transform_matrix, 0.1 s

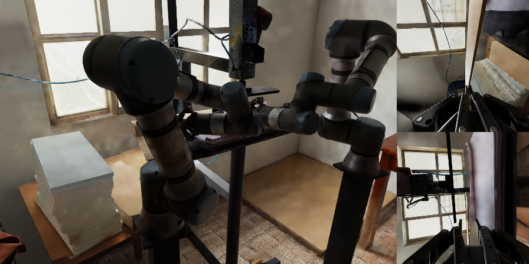R 153 62 454, 98 8 -18, -19 3 -98, 32. L 185 358 444, 75 65 -15, -17 -3 -99, 4. Camera -769 673 824, 85 -37 -38, -40 -92 0
right matrix: 0.078 -0.187 0.979 0.153 -0.996 0.025 0.084 0.062 -0.040 -0.982 -0.184 0.454; gripper: 0.032
left matrix: 0.643 -0.166 0.747 0.185 -0.761 -0.034 0.648 0.358 -0.083 -0.986 -0.148 0.444; gripper: 0.004

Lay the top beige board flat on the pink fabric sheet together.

right matrix: 0.089 -0.177 0.980 0.154 -0.996 -0.003 0.090 0.065 -0.013 -0.984 -0.177 0.449
left matrix: 0.643 -0.166 0.747 0.185 -0.761 -0.034 0.648 0.358 -0.082 -0.986 -0.148 0.444; gripper: 0.000
